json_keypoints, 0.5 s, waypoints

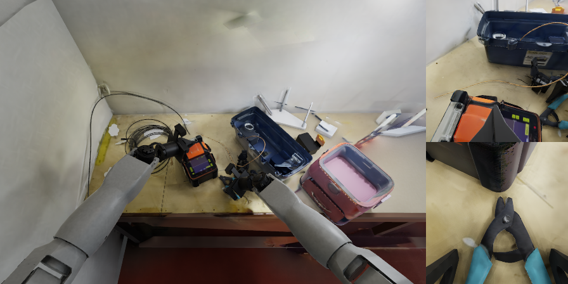R 578 -15 14, 37 52 -77, 81 -59 -1, 89. L 663 148 215, 57 -71 -41, -78 -62 0, 0. Base. Head 0 54. Camera 162 60 913, 59 1 -81, 0 -100 -1
{"right": {"points": [534.0, -77.9, 106.4, 534.1, 16.8, 14.6, 622.7, -47.3, 13.7]}, "left": {"points": [595.1, 233.8, 264.3, 655.4, 142.2, 214.6, 671.1, 154.7, 214.6]}, "base": [0.0, 0.0, 0.000], "head": [0.000, 0.946]}

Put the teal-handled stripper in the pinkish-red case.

{"right": {"points": [533.7, -74.4, 105.9, 557.0, 4.0, 14.2, 599.8, -26.4, 14.1]}, "left": {"points": [595.7, 234.1, 263.7, 656.0, 142.6, 214.0, 671.6, 155.1, 213.9]}, "base": [-0.5, -0.2, 0.001]}
